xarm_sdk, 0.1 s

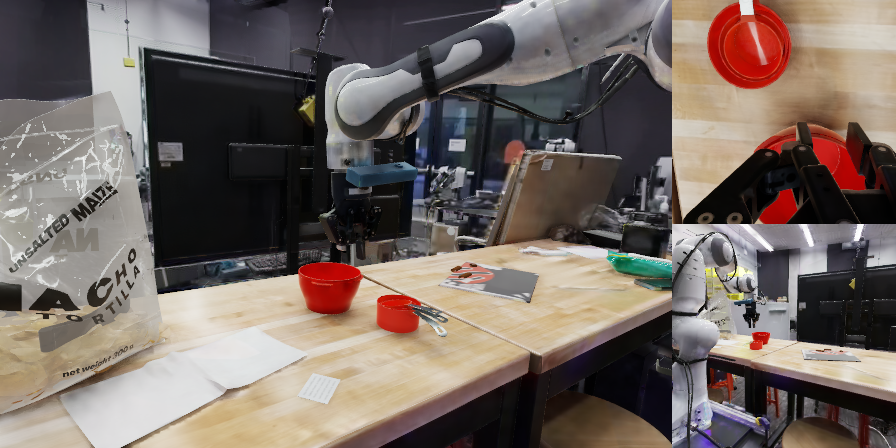R 558 133 140, -3 -8 -100, 4 100 -9, 32. Camera -7 616 330, 78 -60 -17, -60 -80 4
arm.set_servo_cartesian([558.2, 132.8, 140.4, -175.1, -1.5, 177.8])
arm.set_gripper_position(306)

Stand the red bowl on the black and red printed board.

arm.set_servo_cartesian([604.1, 161.2, 143.3, -174.3, -1.1, 177.4])
arm.set_gripper_position(305)
